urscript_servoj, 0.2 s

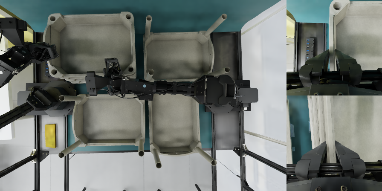R joints -4 35 -36 -21 60 -4, 110 156 200, 36 52 -78, 91 -2 41, 9. L joints 47 -46 38 25 73 -47, 211 383 262, 57 1 -82, 3 -100 1, 13. Camera -14 5 857, 3 -3 -100, -2 -100 3
servoj([-0.0711, 0.6068, -0.6278, -0.3735, 1.0476, -0.0752]) # right
rq_move(222) # right
servoj([0.8254, -0.7966, 0.6656, 0.4313, 1.2700, -0.8278]) # left
rq_move(212) # left

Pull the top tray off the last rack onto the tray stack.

servoj([-0.0754, 0.5953, -0.6155, -0.3604, 1.0505, -0.0777]) # right
rq_move(255) # right
servoj([0.8283, -0.7856, 0.6687, 0.4209, 1.2653, -0.8304]) # left
rq_move(255) # left
